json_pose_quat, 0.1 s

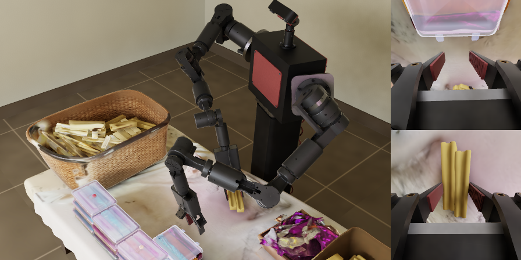R 234 217 27, -11 28 -95, 95 -26 -19, 55. L 459 365 73, -24 -9 -97, 36 -93 0, 54. Camera 865 1472 1313, -28 -78 -56, -94 34 0
{"right": {"position": [0.234, 0.217, 0.027], "rotation": [0.148, -0.794, -0.588, -0.039], "gripper": 0.055}, "left": {"position": [0.459, 0.365, 0.073], "rotation": [0.024, 0.975, 0.180, -0.129], "gripper": 0.054}}

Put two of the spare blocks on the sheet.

{"right": {"position": [0.233, 0.217, 0.022], "rotation": [0.148, -0.795, -0.588, -0.039], "gripper": 0.068}, "left": {"gripper": 0.056}}
